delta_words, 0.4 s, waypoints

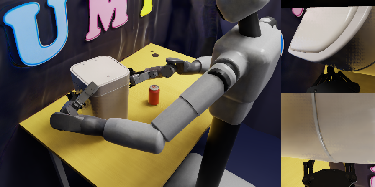R -96 715 1015, -90 37 24, -25 -87 41, 72. L -281 702 866, -4 35 94, 68 70 -23, 0. Camera 956, 0 62 78, 100 0 0

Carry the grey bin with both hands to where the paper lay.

R right 33 up 51 away 36 ccw 2 tipleft 1 L right 44 up 41 away 52 cw 1
